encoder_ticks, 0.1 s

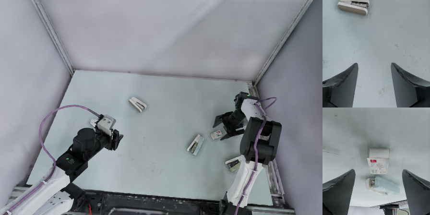R joints -10 126 94 -64 -8 55, 376 -316 33, -6 15 -99, -91 -42 -1, 73. L joints -25 48 25 -1 1 1, 271 176 158, 82 -41 -39, -44 -90 1, 50. Camera -84 -28 938, 54 2 -84, 7 -100 2
1939,3477,3115,1323,1958,2673,73,1767,2589,2329,2038,2063,2057,50

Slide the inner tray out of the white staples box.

1946,3489,3085,1370,1956,2669,72,1767,2589,2329,2038,2063,2057,50
